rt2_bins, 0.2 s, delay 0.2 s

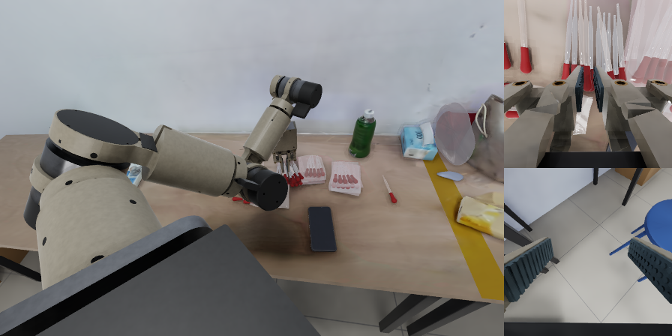R 553 -425 -36, 67 0 -74, -2 -100 -1, 76. L 526 483 57, 1 0 -100, 80 -60 1, 11. Base. Head 52 52. Camera 147 45 684, 34 60 -72, 78 -61 -15

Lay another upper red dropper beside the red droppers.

0 128 128 128 128 128 128 0 132 135 120 128 128 128 214 128 128 128 128 128
